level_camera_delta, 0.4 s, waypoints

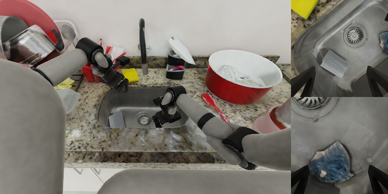R 88 641 424, -9 99 7, 89 5 46, 86. L -126 442 495, 26 92 30, 78 -1 -63, 74. Base. Camera 532, -1 72 70, 100 2 0

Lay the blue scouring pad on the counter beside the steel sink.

R495551483496520491504 L500500500500500500499
